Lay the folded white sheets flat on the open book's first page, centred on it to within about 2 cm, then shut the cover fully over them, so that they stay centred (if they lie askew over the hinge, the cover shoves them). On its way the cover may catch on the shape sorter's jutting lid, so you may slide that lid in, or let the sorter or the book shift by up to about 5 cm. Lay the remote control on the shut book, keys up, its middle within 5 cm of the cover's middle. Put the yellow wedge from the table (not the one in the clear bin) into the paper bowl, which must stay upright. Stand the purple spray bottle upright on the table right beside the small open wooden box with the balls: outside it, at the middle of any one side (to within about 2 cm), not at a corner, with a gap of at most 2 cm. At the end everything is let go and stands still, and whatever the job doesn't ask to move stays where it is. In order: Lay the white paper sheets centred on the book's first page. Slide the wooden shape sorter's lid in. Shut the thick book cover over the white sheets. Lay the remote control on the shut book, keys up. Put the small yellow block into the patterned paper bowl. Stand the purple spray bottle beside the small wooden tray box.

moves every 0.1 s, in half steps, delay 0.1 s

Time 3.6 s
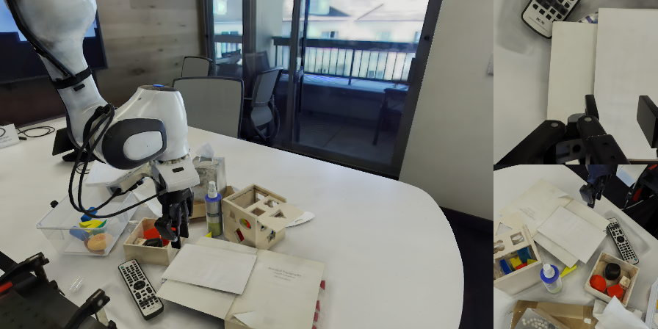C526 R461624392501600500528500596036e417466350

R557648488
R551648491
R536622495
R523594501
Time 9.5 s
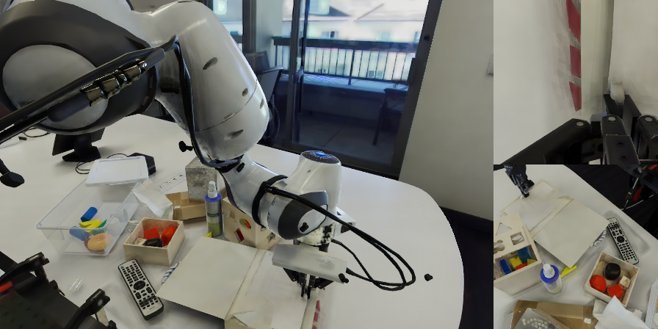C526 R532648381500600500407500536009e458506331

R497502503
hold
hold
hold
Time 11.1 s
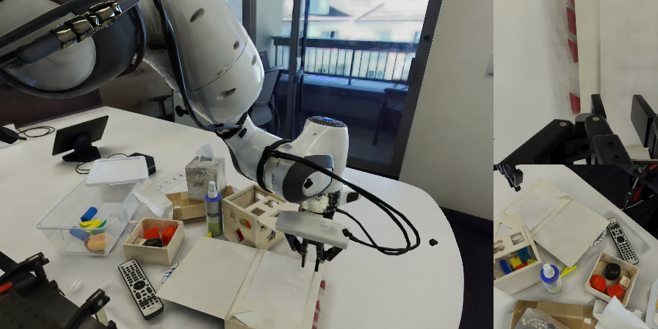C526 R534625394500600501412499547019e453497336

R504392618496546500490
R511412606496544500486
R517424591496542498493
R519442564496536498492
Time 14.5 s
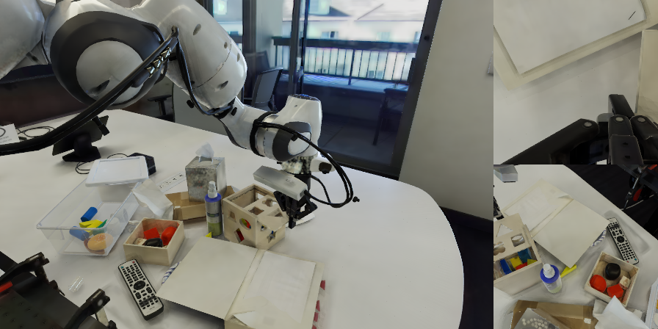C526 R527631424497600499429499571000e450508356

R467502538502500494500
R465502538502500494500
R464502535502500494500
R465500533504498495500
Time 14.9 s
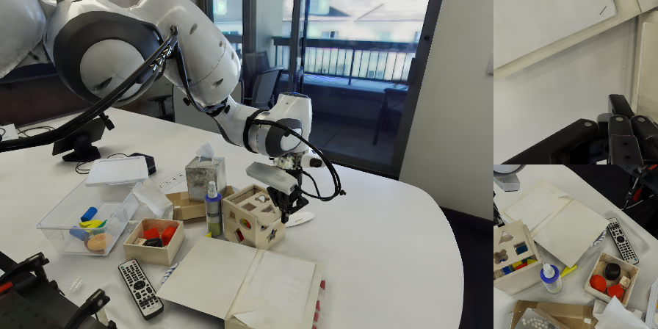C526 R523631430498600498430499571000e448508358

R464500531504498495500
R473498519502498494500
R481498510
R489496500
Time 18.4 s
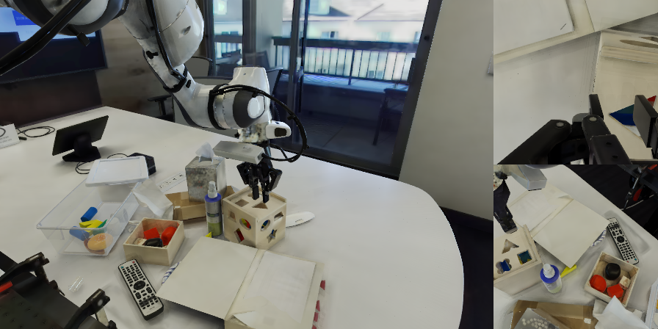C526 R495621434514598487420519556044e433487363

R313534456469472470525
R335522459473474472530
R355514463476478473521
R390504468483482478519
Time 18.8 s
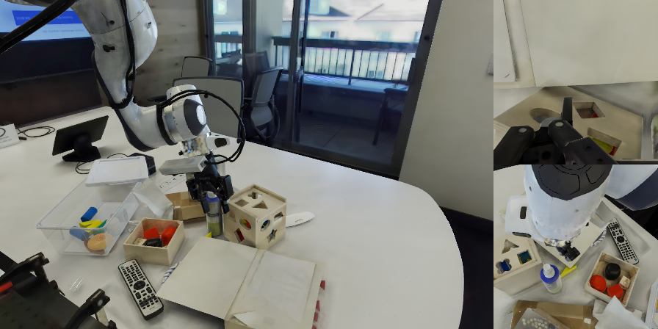C526 R468629432529593477416536540078e421483371

R421498472486486481510
R462488476491494485507
R492480477496498490500
R510474480497502492500
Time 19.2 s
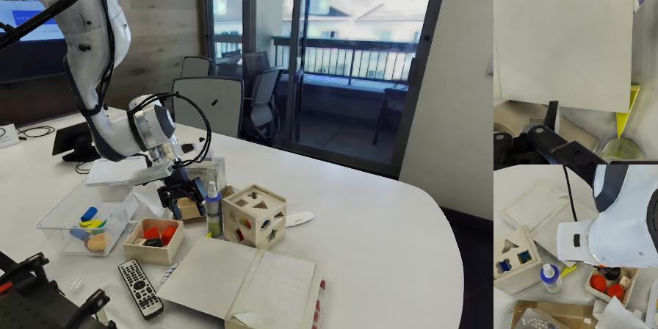C526 R459631431534591475415541534086e415482374

R516472481496502494500
R513474484498502495500
R509476484
R505480487
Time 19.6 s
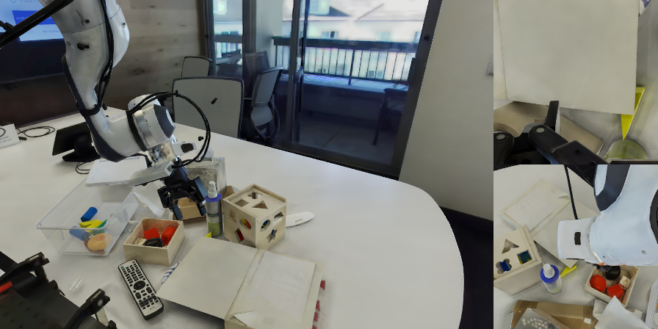C526 R461630429535590475416542535086e414481374

R501484492
R498490495
R497496497
hold
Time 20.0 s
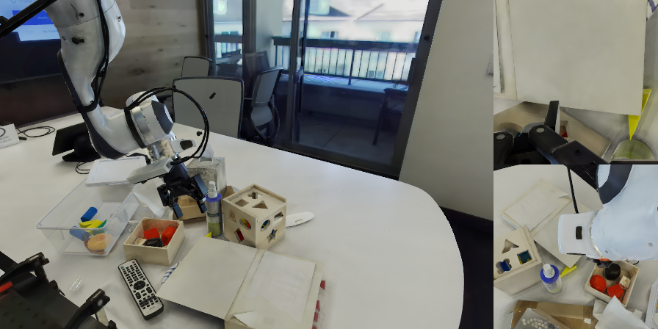C526 R461628428537589474417544534086e413479373

R500504500
R502504501
R502504501
R501504503
R501504503
R501504503
R501504503
R501504503
R501504503
R501504503
R501504503
R501504503
R501504503
R501504503
R508534497
R516562492
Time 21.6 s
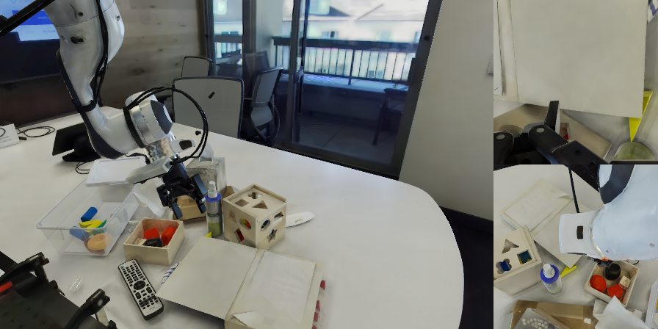C526 R461629427536589473417544534086e413481374

R523592486
R529612488
R532612491504494500500
R533604494504494500500
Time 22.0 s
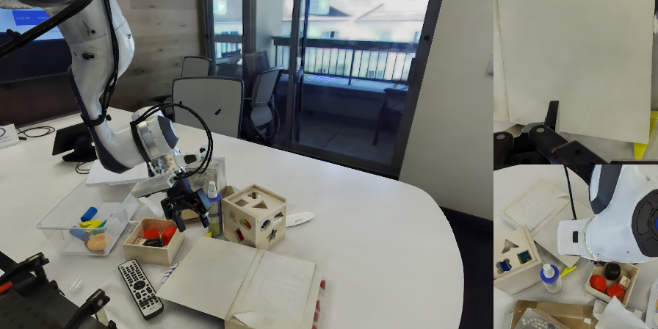C526 R464641423535589471417544535086e416487378

R533586498505494498500
R534570501505494498500
R531550504505494498500
R526538506505494498500
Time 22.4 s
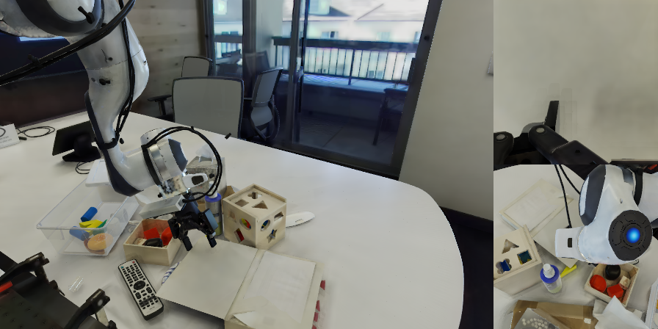C526 R468653420536589471417544534086e419496382

R518522509504494500500
R511512511504494500500
R503488514507494503492
R496466516509494506492
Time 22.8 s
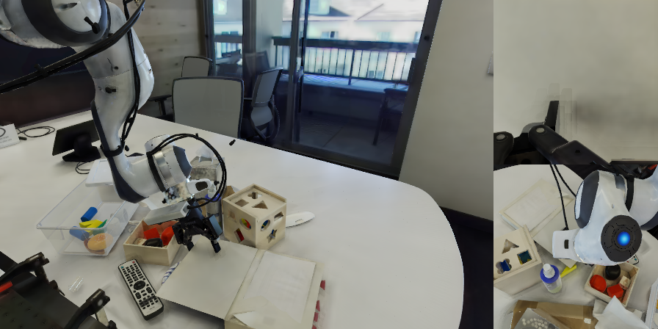C526 R470655420536589471417545534084e420498382

R492444514511494509484
R492420510513494512490
R492396503514494514482
R499380493515494517489
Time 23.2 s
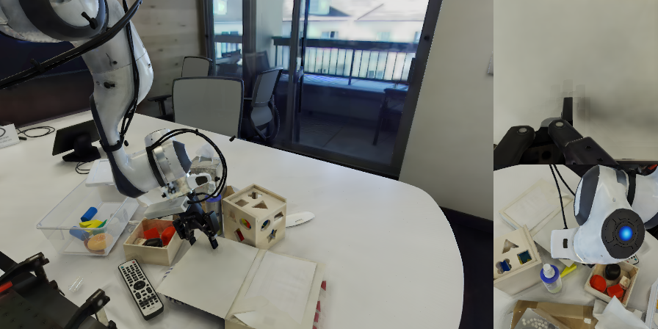C526 R469649424534591475416541536065e421493379

R509366484515492521481
R517358474516492524490
R531360465518492525483
R543364459520492525492
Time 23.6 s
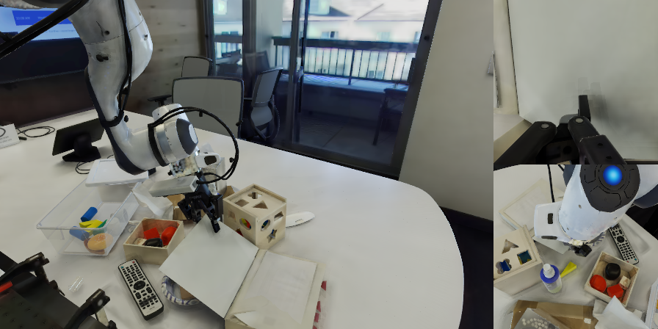C526 R474632424525595482413531538044e423482368

R556380452521490523487
R568394450521490523493
R579416448521490522491
R588432447520492521500
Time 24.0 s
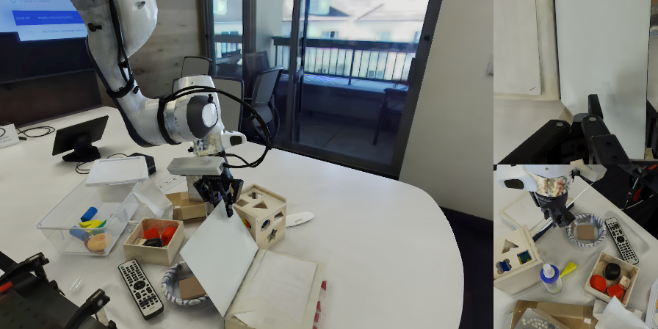C526 R487616418514599491410516540029e427474354

R596454448520492521500
R605468454519492523500
R609494460521492523500
R613518466523492524500
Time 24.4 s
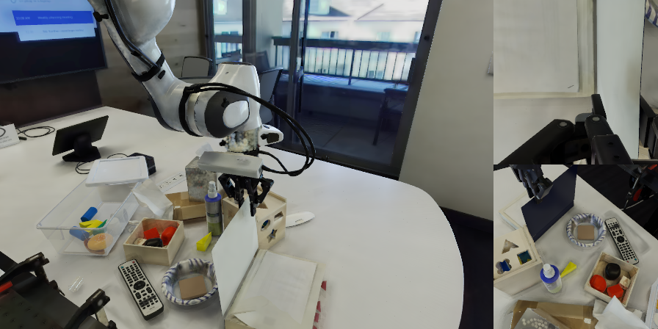C526 R504610407501600502408500540027e435475342

R610548473523494524513
R609570477523494524513
R603588486523494524520
R599600490523494524511
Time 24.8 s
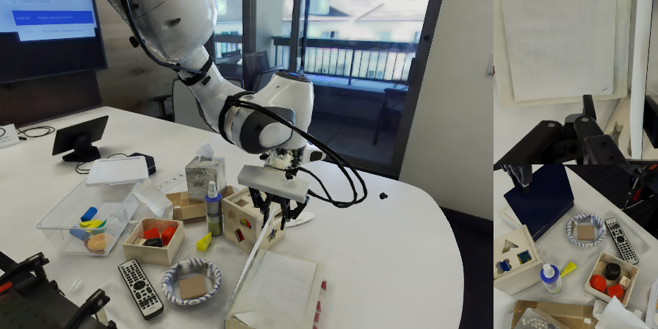C526 R519619400489599511409486539044e447487336

R588610497523496522523
R577618501523498522514
R559616509520498519527
R545612512519498516518
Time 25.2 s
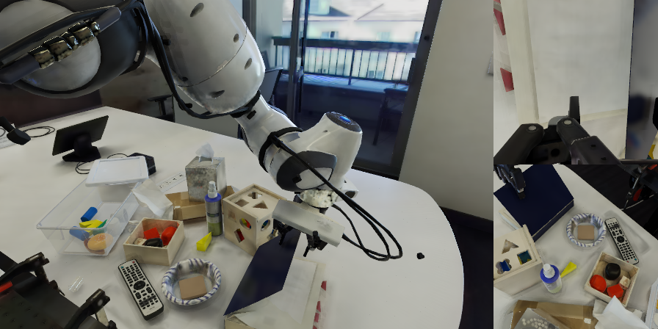C526 R527634398479596519411474538066e456503334

R545586512516498513518
R548564509514498508509
R556536501509498504511
R561518494508496501500
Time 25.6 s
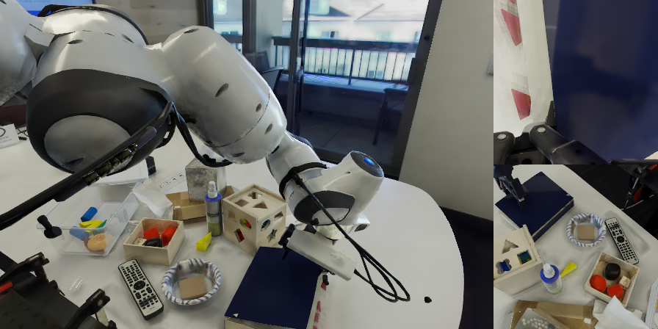C526 R532646397474594524414466537087e460519333

R549506496506496500500
R534500501504496500500
R519500506
R510500508
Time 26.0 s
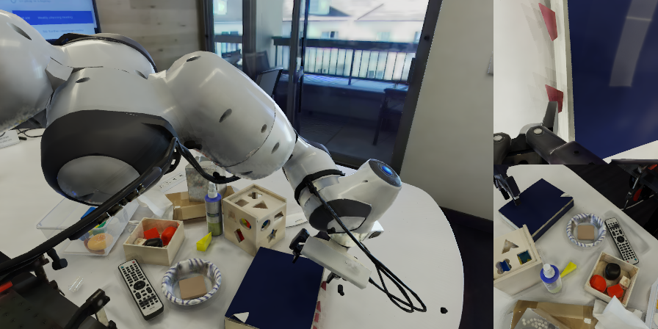C526 R537646396473593525414465537088e461525334

R506500507
R504500506
R505500504
hold
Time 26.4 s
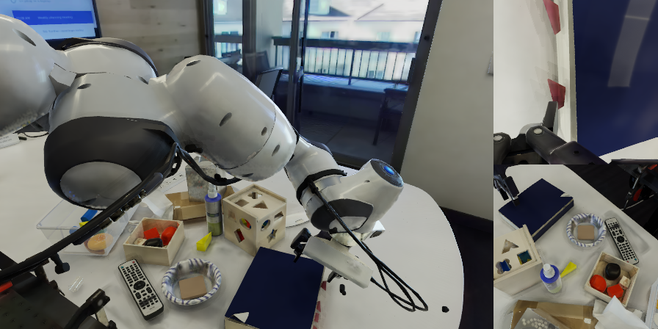C526 R537646397473593525413465536088e461526334

hold
hold
hold
hold
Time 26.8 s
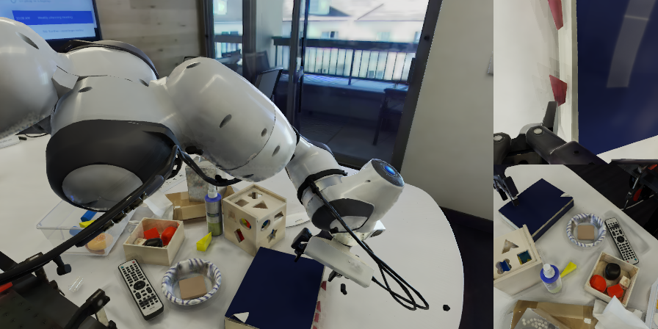C526 R538646397473593526413465535088e461525334

hold
R499464497
R497426497
R448410496498486495500
R395402494496472490500
R338424488494460487500
R301448480492454482500
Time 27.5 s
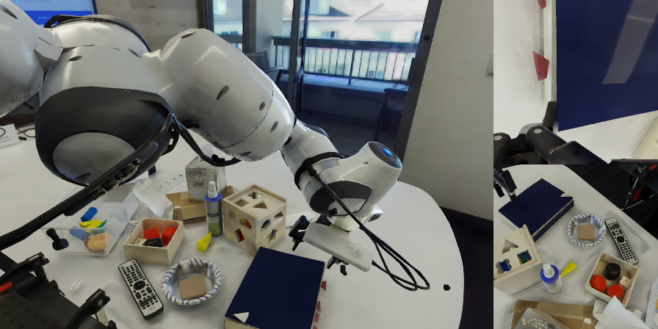C526 R531634402476594524408470524088e458512334

R272472466488450482495
R245492457487448484495
R230502453487446484495
R236498453488446482500
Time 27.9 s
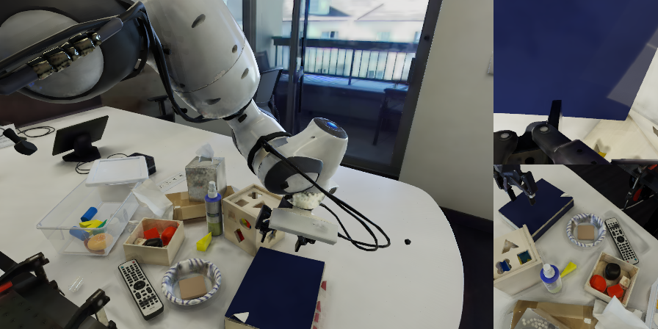C526 R507633403477596516403476505083e452495333

R259484456492448477500
R281470461493448474500
R294462466493448474500
R299460468494450472500
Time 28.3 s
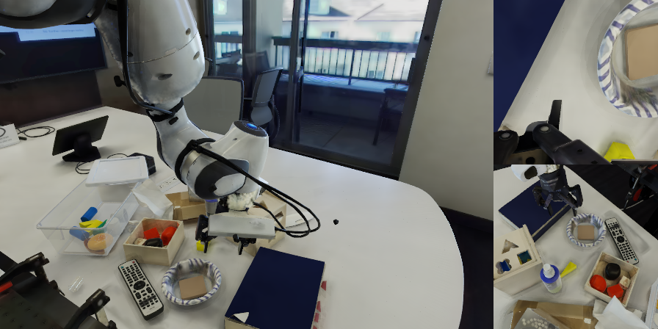C526 R474635401481598508404483479082e443482337

R306462469494452472494
R307462471496452472494
R308466474496454472494
R311468477498454473500
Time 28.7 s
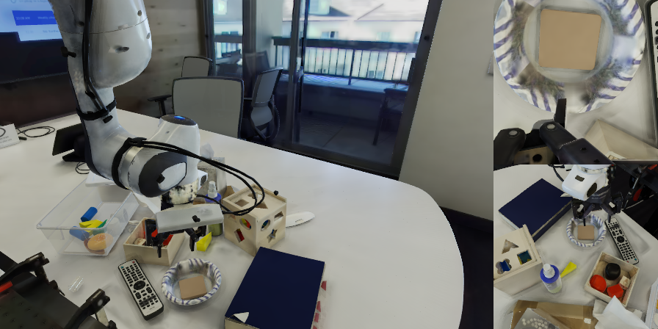C526 R447635400490600500411491455076e430474347

R352504481500466478500
R393540487504478484500
R439556490506490491500
R467564491505496498500
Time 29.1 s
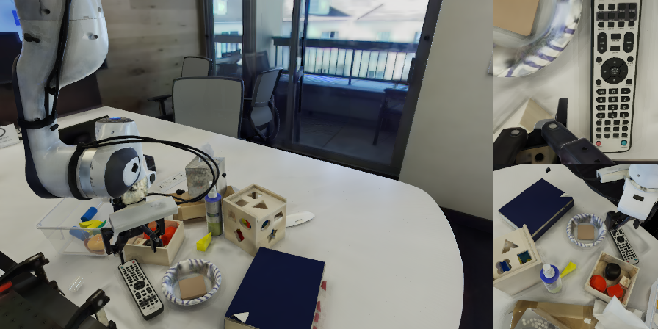C526 R429639399501600497419499441074e418472361

R479548494506500502500
R487528499507500503500
R488510504507502503500
R485500505507502503500
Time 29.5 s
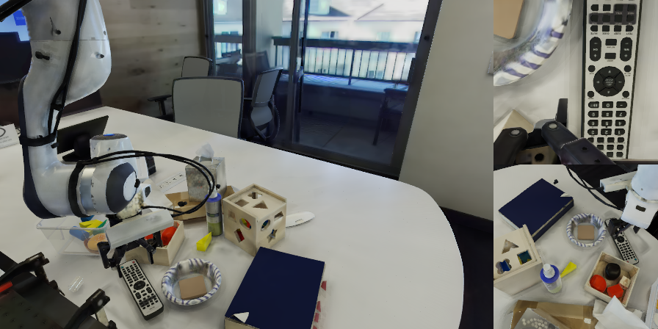C526 R429646397501600497420499440074e416477369

R483494506507502503500
R481492505507502503500
R482494501506502502500
R484496496
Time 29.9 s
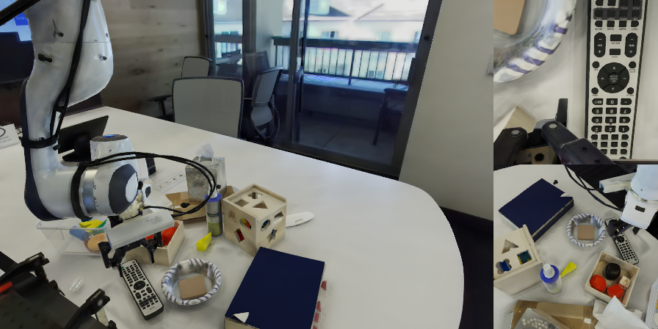C526 R428645399501600499420500441074e416478370

R488496493
R491498494
R497496497
hold
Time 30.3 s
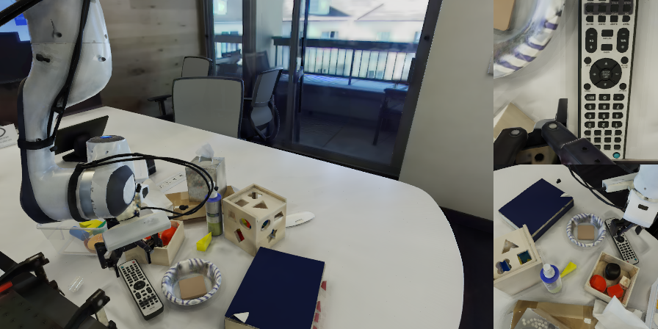C526 R426645398500600500419500441074e416478370

R502496501
R502496501
R502496501
R502496501
R502496501
R502496501
R502496501
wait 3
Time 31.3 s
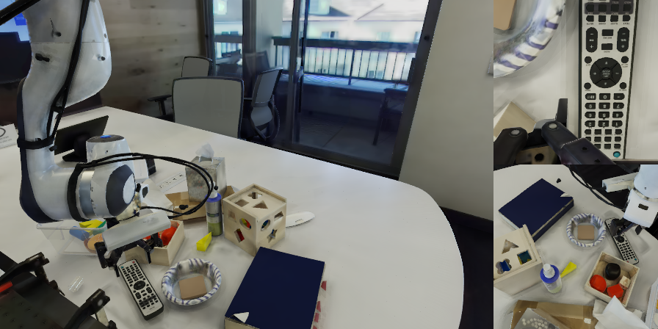C526 R427645398500600500419500441074e416478370

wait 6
R503530499
R504562500
R504582502
R501600507
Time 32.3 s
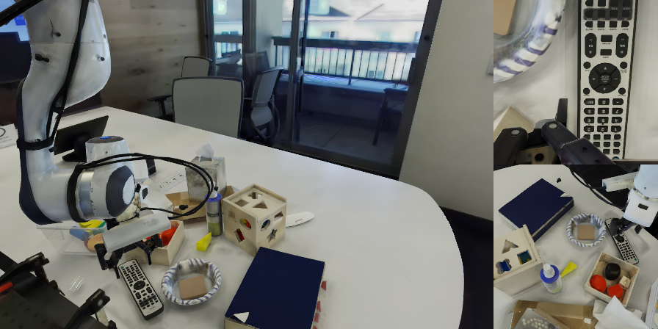C526 R427647396501600499420500441074e415480372

R502592512
R503580514
R505558515
R505542515
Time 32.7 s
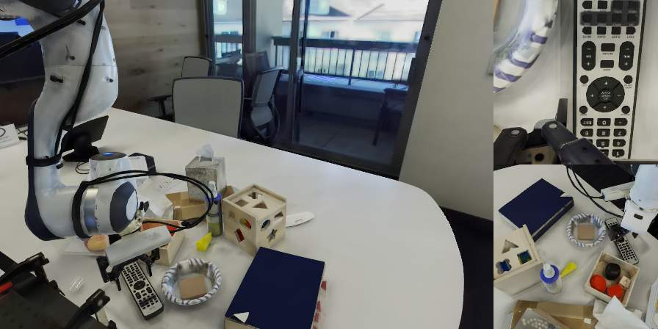C526 R426656396500600498420499440074e415487378

R506530513
R504526512
R504524510504500502460
R503524510504500502460
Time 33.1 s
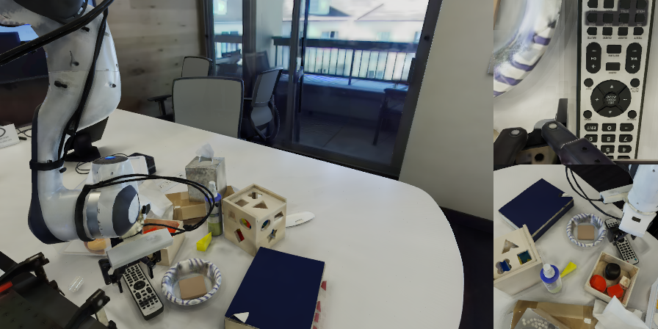C526 R427657397500600499420500440065e416490380

R501524507502500501460
R500520504502500501460
R501512503500500500460
R499512502500500500460
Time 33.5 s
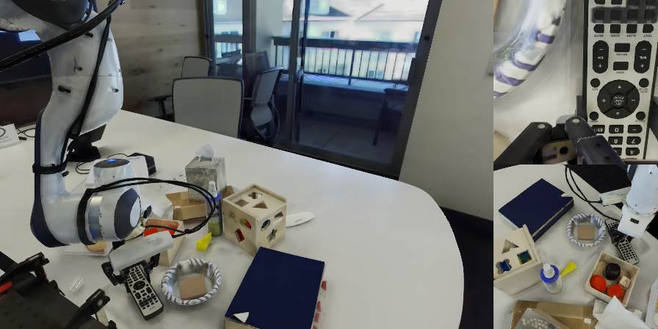C526 R427658398500600500420500440049e416491381

R499512502500500500460
R499512502500500500460
R499512502
R499512502
R500512500
R500512500
R500480500
R498446499
R498410499
R499372497
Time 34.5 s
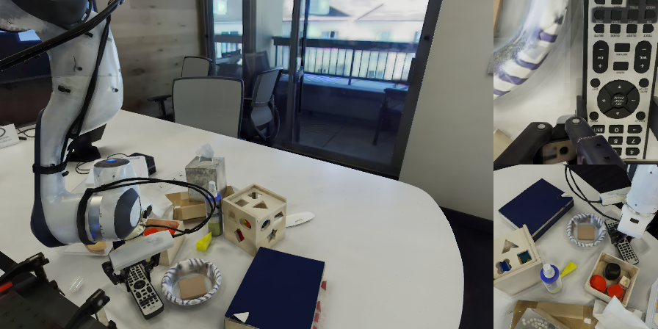C526 R428657399500600501419501441049e416488378

R498344488
R501328481
R537322472
R570326459494496498490
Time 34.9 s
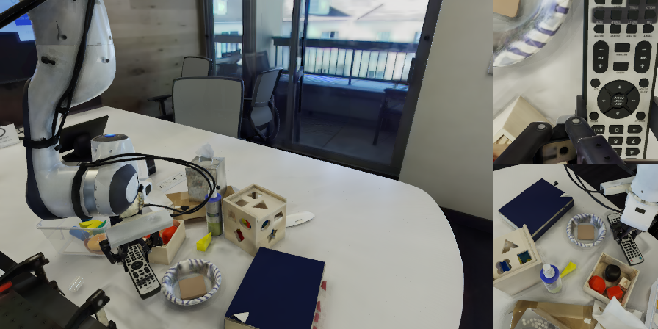C526 R427640403498600503418500443049e418475364

R618366449493512495490
R650406440493526495490
R660456440493538497490
R660488452493546501490
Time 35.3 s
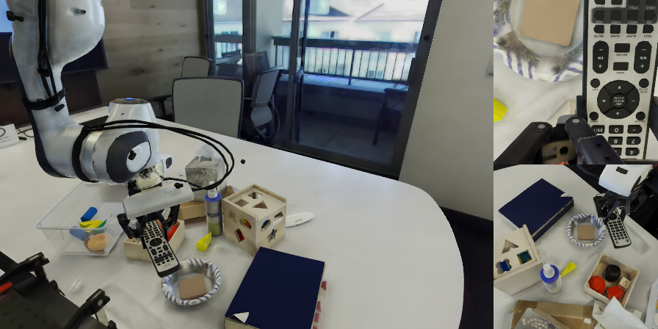C526 R448625398500600503411502455049e421465346

R662508467493552501490
R666520474495554502490
R668528480494556504490
R670532480496558505490
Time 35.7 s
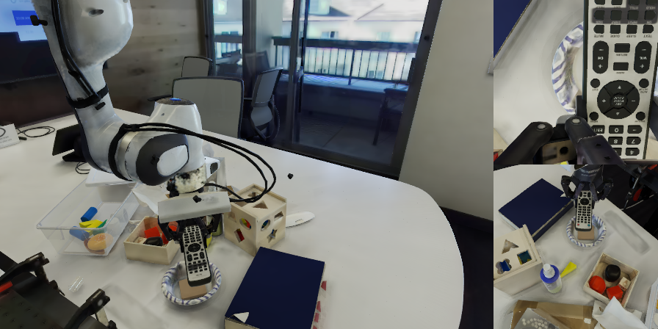C526 R473626394501600502402502481049e428469342

R673532484496560505490
R675530483496562505490
R673530484496562505490
R672530486496560505490
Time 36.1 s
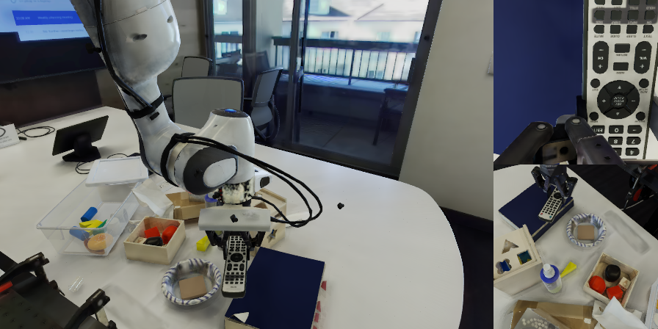C526 R501631390502600501402501517049e440480343

R643546489498550506490
R615562493498540506490
R571568496498526506490
R538566498498514506490
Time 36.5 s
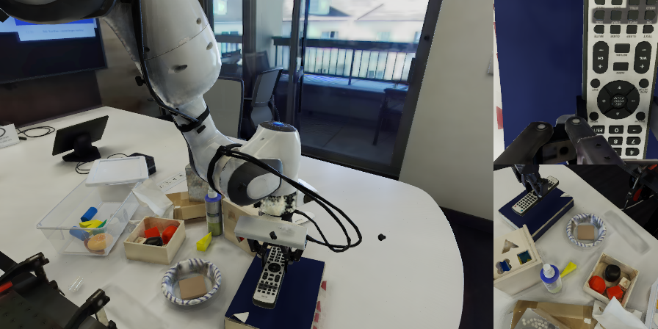C526 R517639389502600501406501535049e446490344

R518548499496506505490
R509528499
R509506499
R510494497
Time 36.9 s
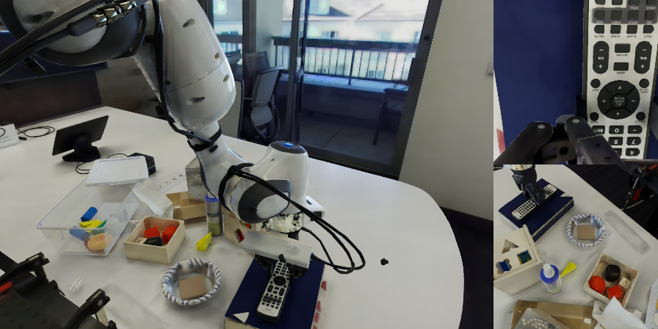C526 R518646389500600501407500538049e450497346

R506496496
R504496495
R502496494
R502496494
R502496494
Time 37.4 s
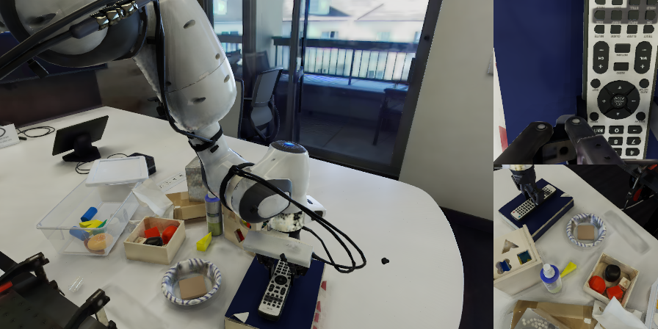C526 R519646390500600501407500538049e450498346

R500496494
R500496494
R500496494
R500496496
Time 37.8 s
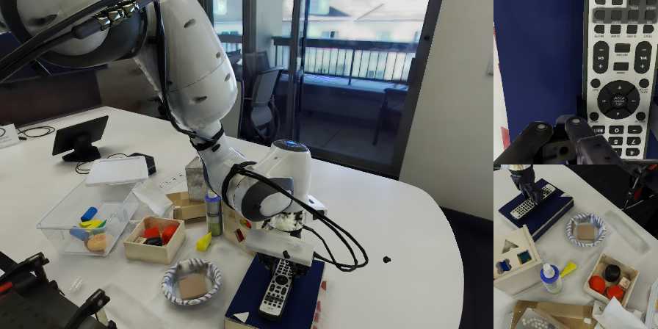C526 R519646389500600500407500538049e450498346

R499498497
hold
hold
hold
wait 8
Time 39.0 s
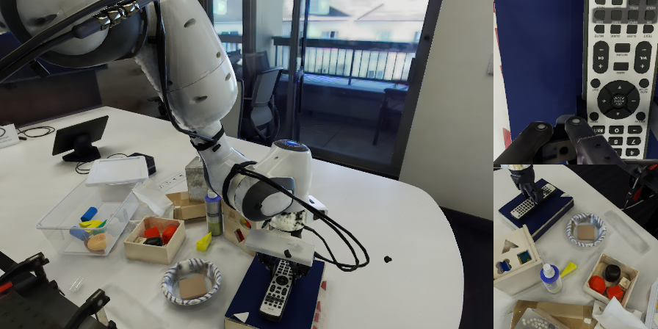C526 R519646389500600499407500538049e450498346

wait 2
R498498499502500501526
R498496499502500501526
R498496499502500501526
R498496499502500501518
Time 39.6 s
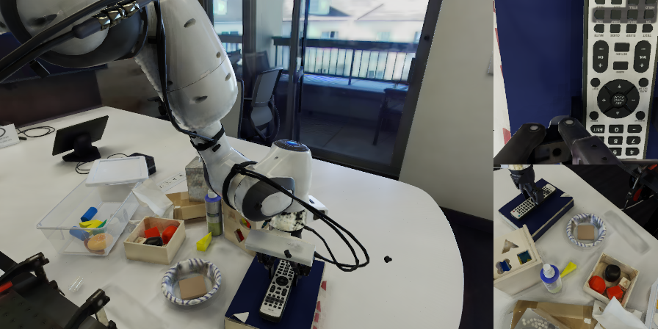C526 R519646389500600499407500538070e450497346

R497460501502500501509
R496424500
R463406533501506503500
R428398561503510503500
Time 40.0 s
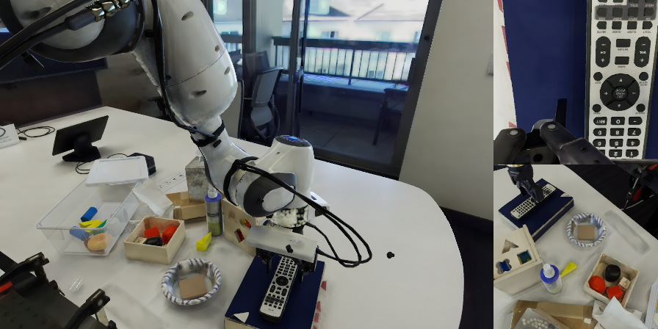C526 R519638391500600500408500539075e447493346

R389428593504516506500
R366460612505520509500
R354486620504522510495
R356500621504524510495
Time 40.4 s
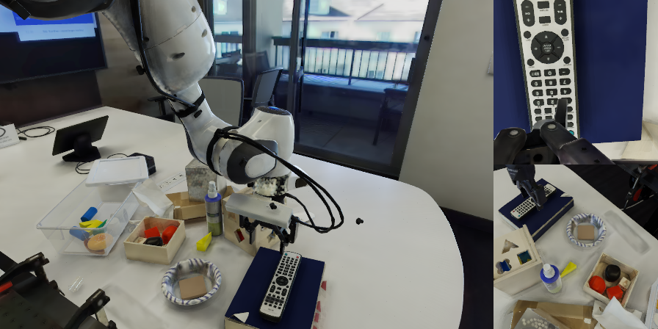C526 R504631405497600501411496545075e441486350

R365504620505526509493
R372502619506526507500
R378502619509526506500
R381502622509526504500
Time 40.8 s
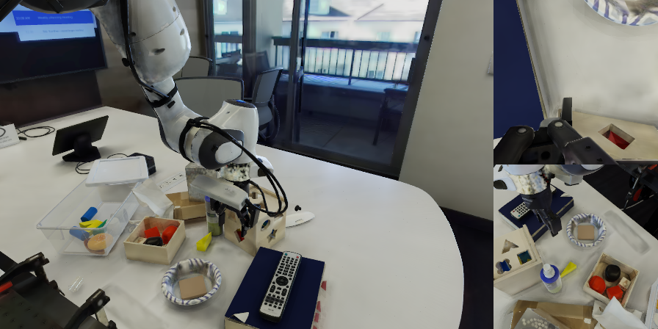C526 R483632424491600503417491555068e435485358

R406532600508522501500
R430562577508518501500
R463578548506512500500
R489588526507508499500
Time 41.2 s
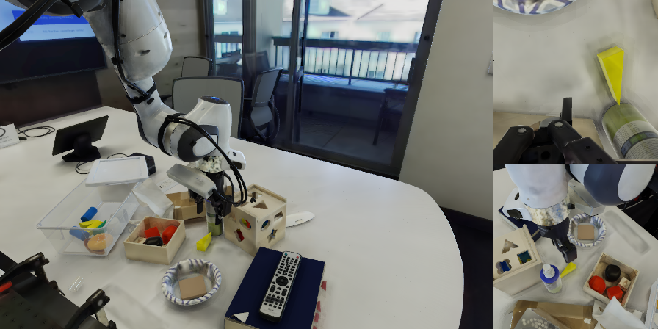C526 R467637436489599505422488561068e432487365

R508570518505506498500
R518546518506506496500
R519526523506504496500
R519516523506504496500
